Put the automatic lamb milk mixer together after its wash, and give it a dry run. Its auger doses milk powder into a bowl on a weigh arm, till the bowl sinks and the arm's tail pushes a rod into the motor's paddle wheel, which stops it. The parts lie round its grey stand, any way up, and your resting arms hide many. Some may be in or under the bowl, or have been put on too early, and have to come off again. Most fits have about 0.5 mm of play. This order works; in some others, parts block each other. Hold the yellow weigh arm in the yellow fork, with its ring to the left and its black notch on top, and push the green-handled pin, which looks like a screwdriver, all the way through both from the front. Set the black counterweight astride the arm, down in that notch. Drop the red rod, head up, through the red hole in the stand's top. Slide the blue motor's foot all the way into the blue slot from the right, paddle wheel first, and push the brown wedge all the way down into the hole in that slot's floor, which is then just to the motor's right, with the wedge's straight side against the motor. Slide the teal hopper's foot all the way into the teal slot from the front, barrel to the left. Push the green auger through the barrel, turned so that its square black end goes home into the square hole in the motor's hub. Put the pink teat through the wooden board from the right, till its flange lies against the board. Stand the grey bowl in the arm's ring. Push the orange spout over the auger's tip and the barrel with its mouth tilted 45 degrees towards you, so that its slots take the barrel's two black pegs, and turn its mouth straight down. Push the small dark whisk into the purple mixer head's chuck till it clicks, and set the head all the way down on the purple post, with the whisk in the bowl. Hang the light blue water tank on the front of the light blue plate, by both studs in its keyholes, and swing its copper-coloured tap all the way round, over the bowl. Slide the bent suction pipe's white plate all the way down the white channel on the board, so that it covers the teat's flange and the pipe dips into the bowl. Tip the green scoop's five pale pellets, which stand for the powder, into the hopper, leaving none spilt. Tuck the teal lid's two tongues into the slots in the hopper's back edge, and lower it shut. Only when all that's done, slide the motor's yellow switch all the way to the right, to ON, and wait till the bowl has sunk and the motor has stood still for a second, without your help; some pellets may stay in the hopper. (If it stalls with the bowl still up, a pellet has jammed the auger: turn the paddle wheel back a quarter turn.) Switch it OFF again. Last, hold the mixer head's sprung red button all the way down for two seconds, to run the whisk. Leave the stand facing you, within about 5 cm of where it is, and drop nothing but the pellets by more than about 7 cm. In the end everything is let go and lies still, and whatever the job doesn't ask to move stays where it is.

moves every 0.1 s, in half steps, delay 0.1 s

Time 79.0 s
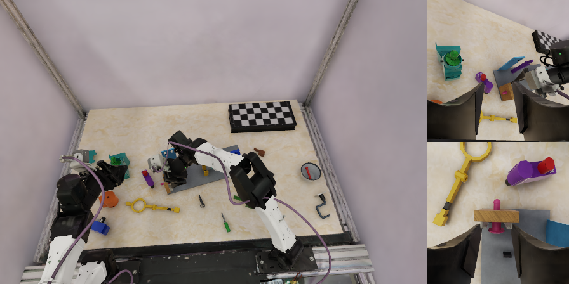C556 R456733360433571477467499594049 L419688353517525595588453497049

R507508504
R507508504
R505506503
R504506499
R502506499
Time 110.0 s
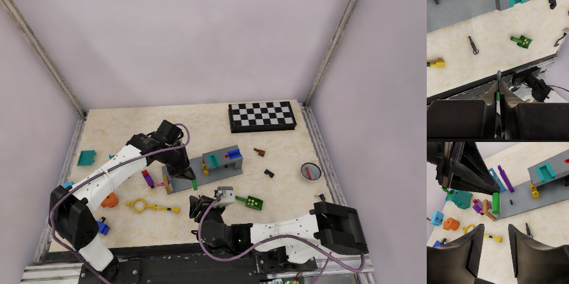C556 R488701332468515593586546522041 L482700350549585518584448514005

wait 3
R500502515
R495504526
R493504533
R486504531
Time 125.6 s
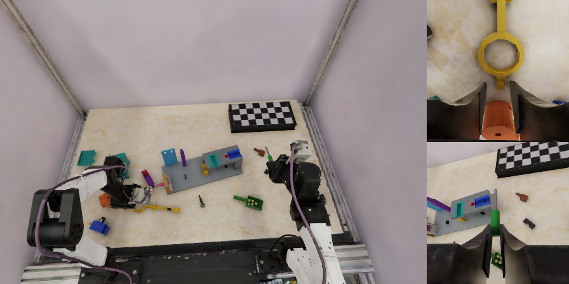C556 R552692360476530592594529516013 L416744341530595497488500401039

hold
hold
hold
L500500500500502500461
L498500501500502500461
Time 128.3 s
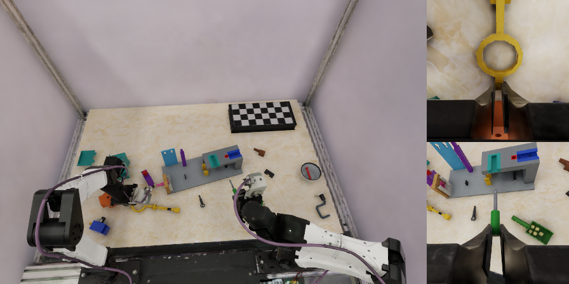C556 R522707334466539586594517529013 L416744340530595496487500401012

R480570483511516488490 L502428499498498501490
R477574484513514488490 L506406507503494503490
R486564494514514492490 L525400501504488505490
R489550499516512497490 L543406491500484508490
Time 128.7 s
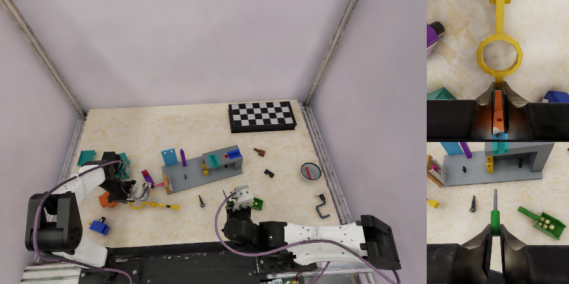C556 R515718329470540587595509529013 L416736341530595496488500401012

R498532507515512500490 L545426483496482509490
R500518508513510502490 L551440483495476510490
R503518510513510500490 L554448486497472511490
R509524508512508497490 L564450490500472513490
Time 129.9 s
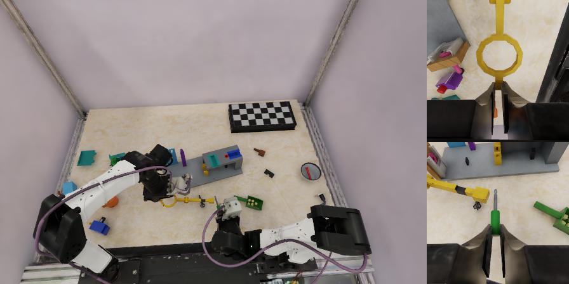C556 R508730328470534589595508529013 L452719336520598495504494400012

R520518513511506488490 L588498530510470507490
R523520514511506486490 L588506539510468507490
R523522514511506486490 L587512547510468507490
R523518514509506487490 L573514549510468507490
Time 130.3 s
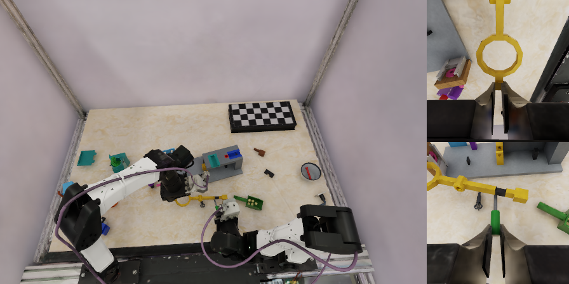C556 R507732328469532590595507530013 L465721337515599495513493401012

R523520514509506487490 L552520562510468507490
R523520516509506487490 L533522570511468509490
R525520514509506487490 L519512563512474507490
R525522515509506487490 L503504562512480505490
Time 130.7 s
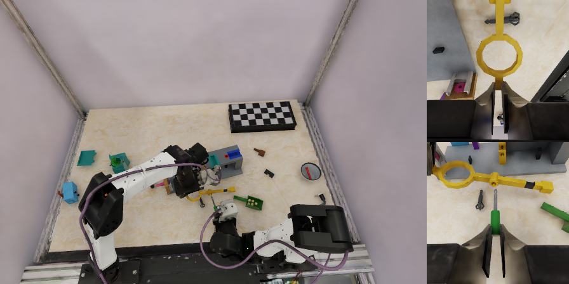C556 R506733329469531590595506531013 L473726344511599496523494403012

R524518518509506489490 L490494559511486503490
R526516517509506487490 L489488555513488500490
R526516517509506487490 L486490558513490500490
R525514515507506490490 L486494550511494501490
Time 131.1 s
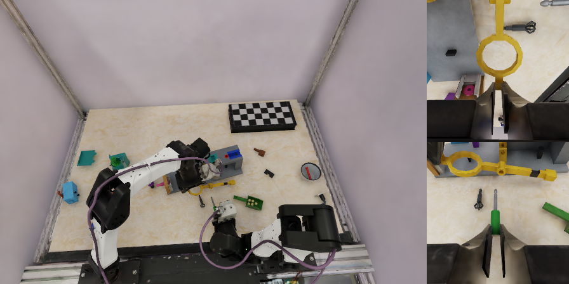C556 R505735329468529590595505532013 L473726349510599498528495404012

R525516515507506488490 L489494549509496502490
R527518515507506488490 L489494549509498502490
R525518515507506488490 L493494540509498502490
R526522517509504487490 L494492529509498502490
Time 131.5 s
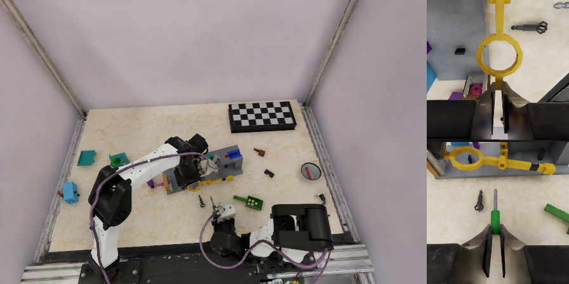C556 R504736330468528591595505532013 L472726353510599498530495405012

R526520517507504488490 L497492524509498502490
R524518518507504488490 L497492524509498502490
R520514517505504490490 L497492524511498501490
R518514513505502490490 L497492524511498501490
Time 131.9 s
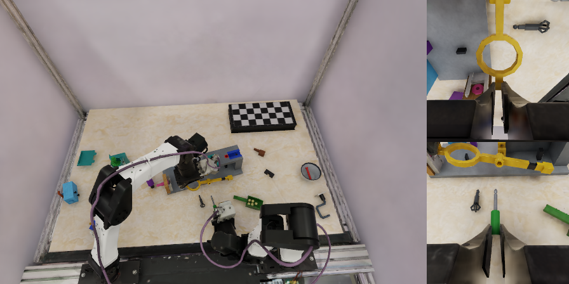C556 R505738332469526591595503531013 L472726353510600498530495405012

R520514511503502489490 L496494522508498500490
R521510506503502489490 L500494521508498500490
R521510506501502489490 L503496516506498498490
R523512506501502489490 L503500510
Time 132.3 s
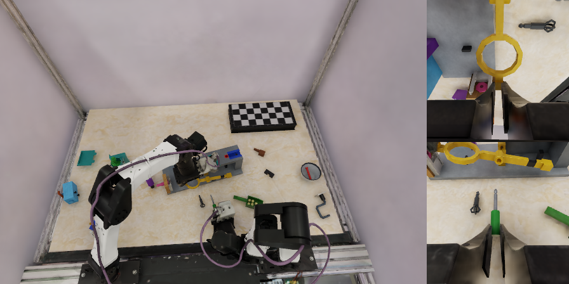C556 R505738333469525592595503531013 L471725355509600501531498405012

R523512506501502489490 L503502503
R520512505501502489490 L502502501
R513510502502502491490
R508506500
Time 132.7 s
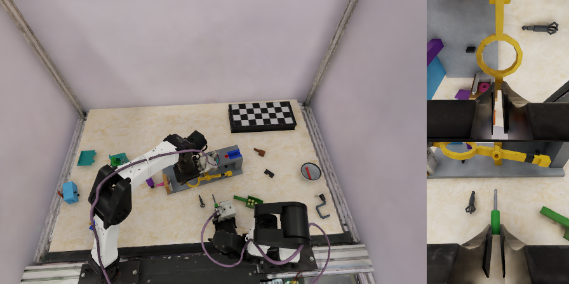C556 R507739333470525592595500531013 L471725356510600503531499405012

R506504500
hold
hold
hold
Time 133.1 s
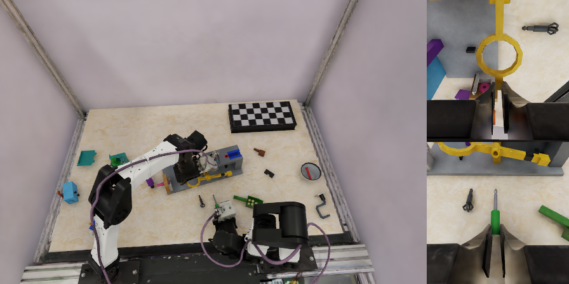C556 R507740333471526592595498531013 L471725356509600502531499405012

hold
R494498523 L497502511
R488498545 L495502524501500498490
R481496564 L492502536
R463492567501494504490 L489500541501500496490
R448484544501490510490 L496498528
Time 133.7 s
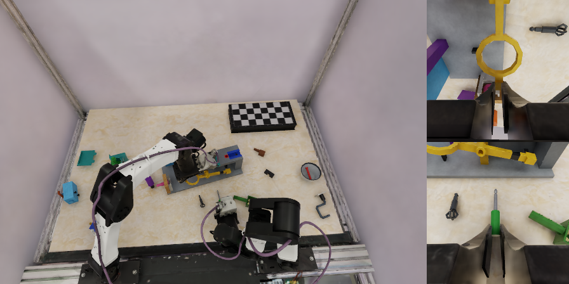C556 R511742340477526594597494525013 L470726360510599503532500405012

R445482539501486510490 L496498522500502494490
R448484536501486510490 L498500515498504494490
R455484532502488508490 L501500512498504494490
R460486533502490508490 L503500516500504494490
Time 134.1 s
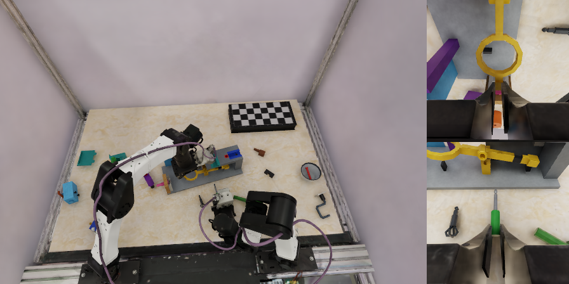C556 R508741346476526594596495526013 L468727364511599504533500406012

R460486526502490508490 L502502514500504494490
R458484527501490510490 L502500514500504494490
R463486521501492510490 L504498513500502494490
R464486519500492508490 L506498513500502494490
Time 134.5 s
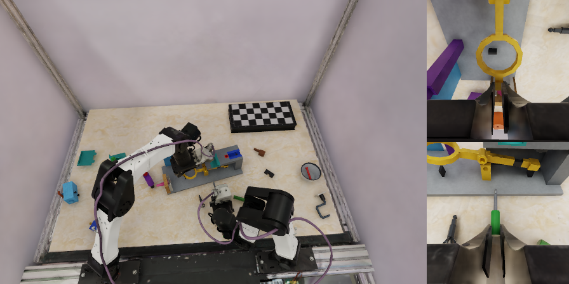C556 R506741350476526593596494527013 L467727366512599504532500405012

R466488518502492508490 L505498511500502494490
R465488523502492508490 L505500511500504494490
R467488524502492508490 L503500512500502494490
R466486520500492508490 L505500511
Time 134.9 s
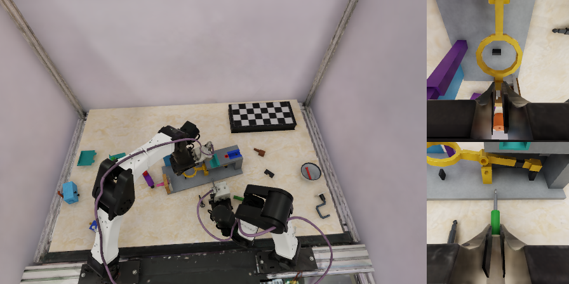C556 R505742352475526593596494527013 L467728368513599504532500405012

R465482515501492510490 L507498508
R467482510501492510490 L508496506
R471484507502492508490 L509496502
R473486506502494508490 L509496502
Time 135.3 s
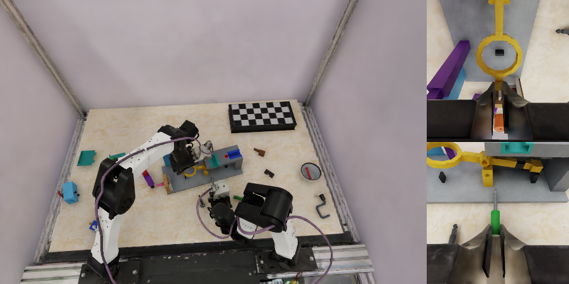C556 R504741353475526593596495528013 L466728369513599504533500405012

R473486508502494508490 L508496500
R475486507502494508490 L508496500
R485490505502496506490 L506496500
R492494502 L504496501
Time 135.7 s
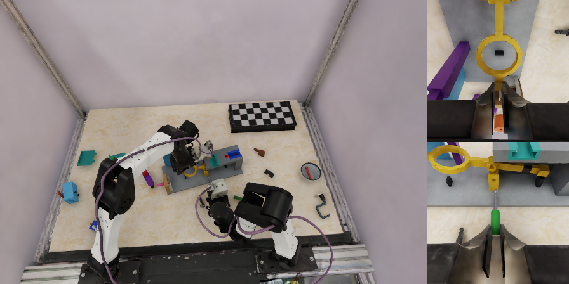C556 R502740354472525593595497530013 L467728369514599504532499405012

R496496501 L504496501
hold
hold
hold
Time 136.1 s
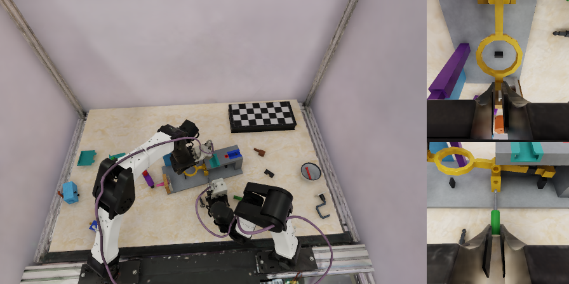C556 R501740354471525593595498530013 L468728369515599504532499405012

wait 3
L500502500
L498502501502502499490
L498504501
L498506499501502498490
L497508497
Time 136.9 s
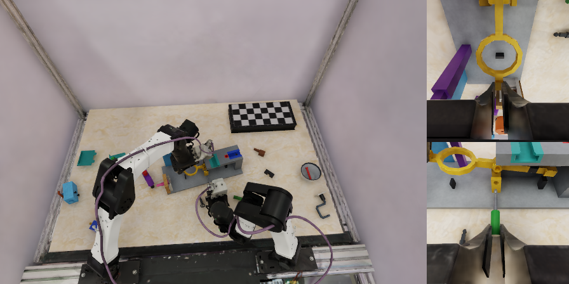C556 R501740354471524593595498530013 L468728370516599505531500405012

L494510493501500496490
L493512492
L491512490501500496490
L494504493502500493490
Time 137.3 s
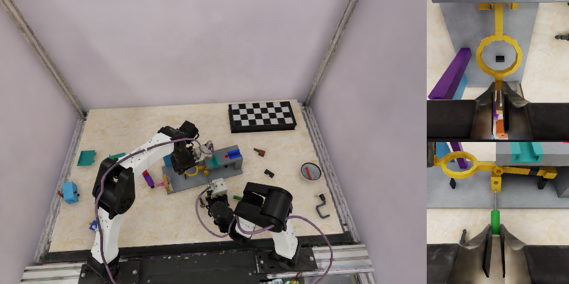C556 R501740354471524593595498530013 L468730370517598504531499405012

L493502496504500493490
L493492498506500492490
L493488496505500494490
L493484498
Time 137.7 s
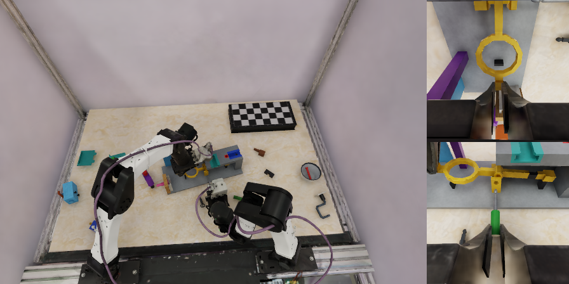C556 R501740354471524593595498530013 L468733370520598504530498405012

L493484498
L493484496
L494484495
L495484497
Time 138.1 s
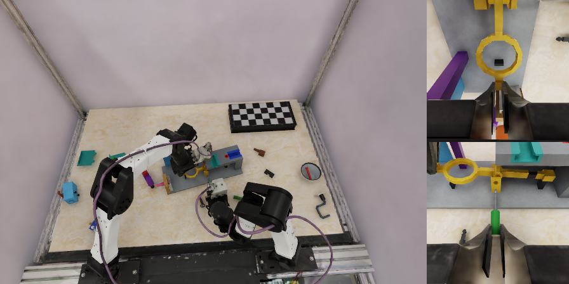C556 R501740354471524593595498530013 L468732369520598505530498405012

L498488499
L499496498
L499504496
L499506496
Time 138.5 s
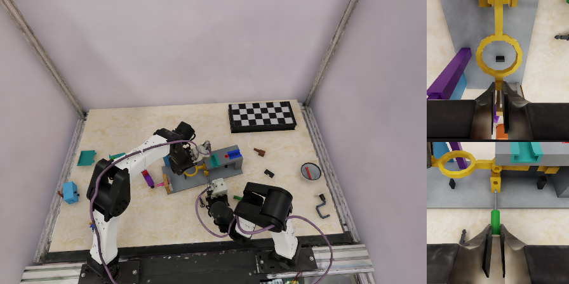C556 R501740355471524593595498530013 L467730370522597507531500405012

L499504496
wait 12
L500504500
L500506500
L500506500501500498490
L500508500
L500508500
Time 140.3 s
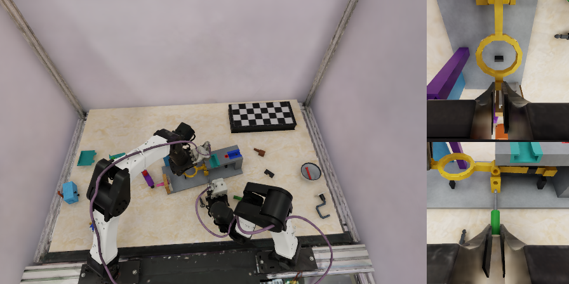C556 R501740355471524593595498530013 L467731369521598506531499405012

L504502505503500495490
L504500505505500494490
L504498505504500493490
L504496505504500493490
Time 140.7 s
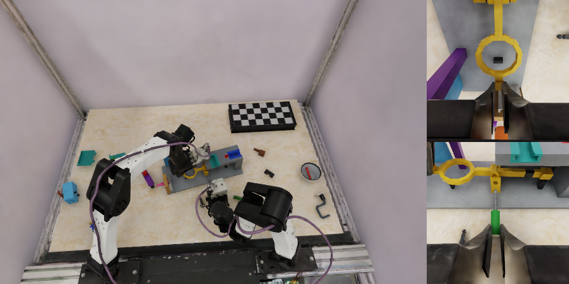C556 R501740355471524593595498530013 L467733369522597506531499405012

L506492505504500493490
L508490506506500492490
L506490507506502492490
L506490507506502492490
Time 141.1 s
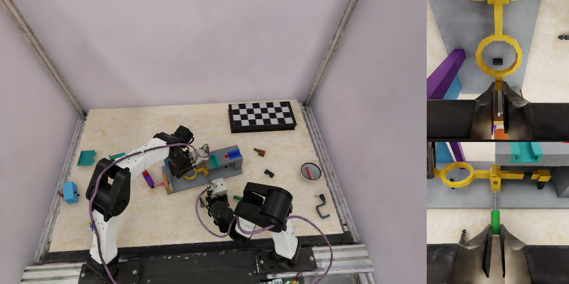C556 R501740355471524593595498530013 L466735368523597506531498405012

L506490507506502492490
L506490507506502492490
L506490507506502492490
L508490506506502492490
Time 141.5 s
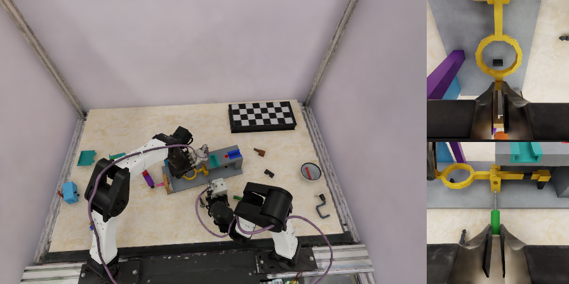C556 R501740355471524593595498530013 L466735368524597506531498405012

L508490506506502492490
L508490506506500492490
L506490507506502492490
L506490507506502492490
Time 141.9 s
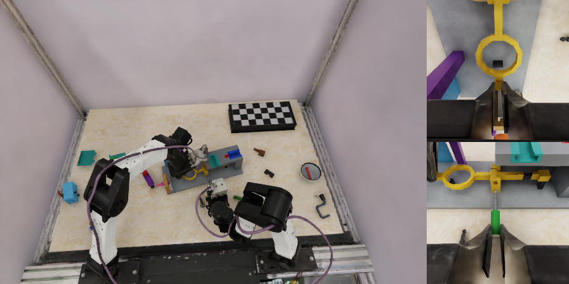C556 R501740355471524593595498530013 L466736368526596507531498405012

L506490507504502493490
L508490506505502494490
L508490506505502494490
L508492506505500494490
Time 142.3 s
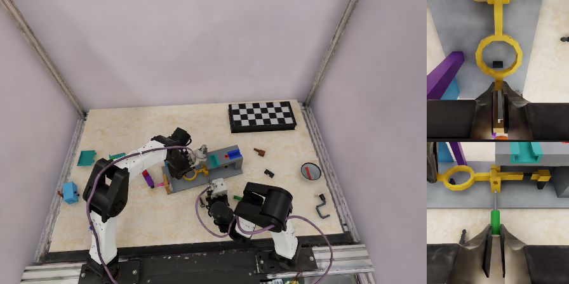C556 R501740355471524593595498530013 L466737368527596507531498405012

L506494507505500494490
L506494507505500496490
L506494505
L504494505
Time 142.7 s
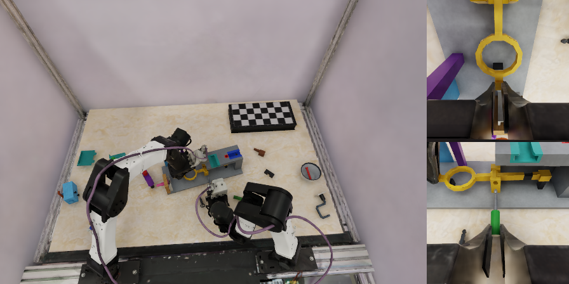C556 R501740355471524593595498530013 L467737369528596507531498405012

L504494505
L503496503
L503496503
L503496503
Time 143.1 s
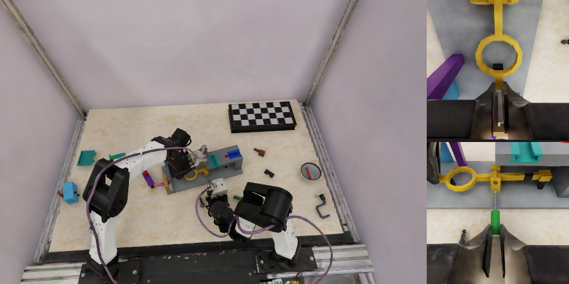C556 R501740355471524593595498530013 L467738369528596508531498405012

L501494504
L501494504
L501494504
L501494504
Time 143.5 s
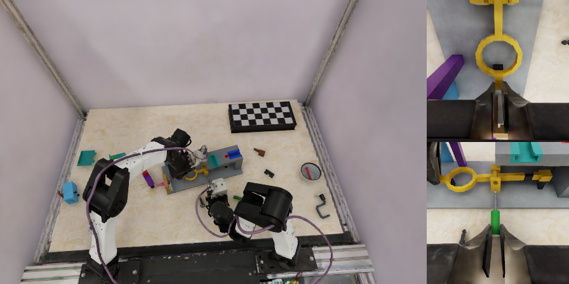C556 R501740355471524593595498530013 L467738369529595508531499405012

L501494504
L501494504
L501494504
L499496504
L499498504
hold
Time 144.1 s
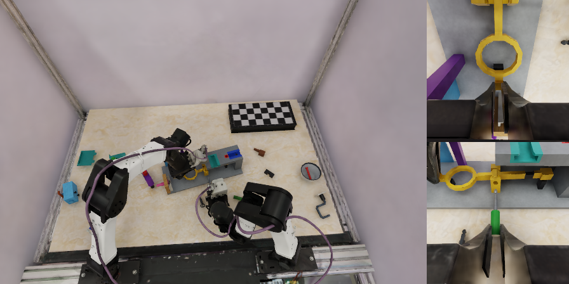C556 R501740355471524593595498530013 L467737369529595509531499405012

hold
R499500504 L502498501501502502490
R498500509 L504498501499504504490
R496498514
R494498516498500499490
R494500514 L501498504
R493500510 L503498503
R493500506 L504498505
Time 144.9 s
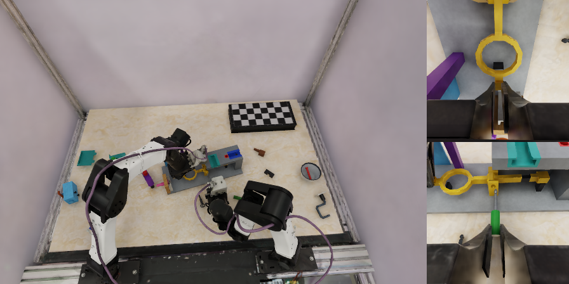C556 R501740357473525593596497528013 L466737369528596508531499405012

R493496504 L506502505
R492496502 L505504503
R492494500 L502508501
R492494502 L501512502
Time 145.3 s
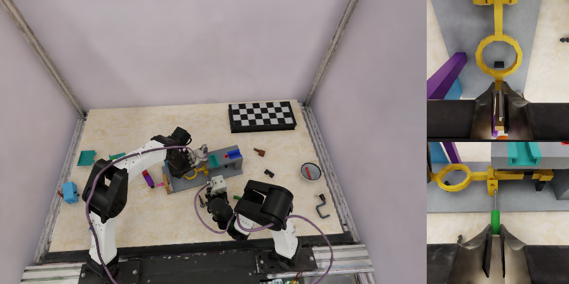C556 R501740357473526593596497528013 L467736369528596509530500405012

R492494502 L500512500
R492492502 L500510500
R494494502 L502508499
R496494501 L502504501
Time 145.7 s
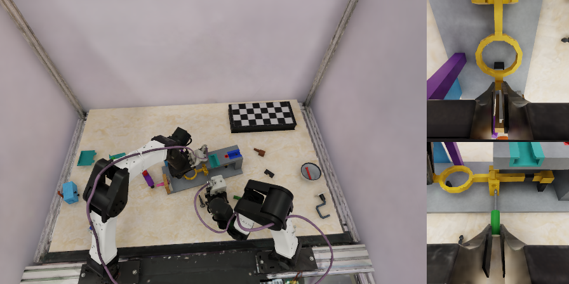C556 R500740357472526592596497529013 L467737369527596508530500405012

R498494501
R500494500
R500494500
R501494502
